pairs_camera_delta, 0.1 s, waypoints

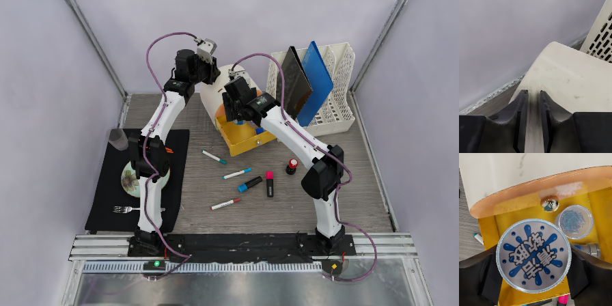R 37 -152 930, -12 -31 94, 98 -20 6, 65. L -52 -326 989, 56 -57 60, 82 48 -31, 15. Camera 963, -3 -50 -87

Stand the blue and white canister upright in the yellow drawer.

R: position x=-5 y=+3 z=+35 rotation rx=+0.1 ry=+0.2 rz=+0.0 grip=-40 | L: position x=+0 y=+0 z=+0 grip=-1
